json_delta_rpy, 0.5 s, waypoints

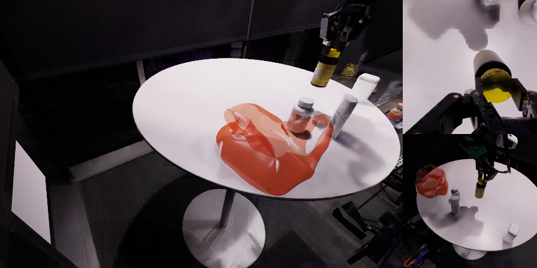R 575 -130 198, 0 3 -100, 37 93 3, 39. Camera 282 521 350, 64 -44 -63, -54 -84 4

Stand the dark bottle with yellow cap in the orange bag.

{"arm": {"position": {"x": -63.9, "y": 216.6, "z": 42.3}, "rotation": {"roll": -1.7, "pitch": 0.0, "yaw": -33.3}, "grip": 0.00}}
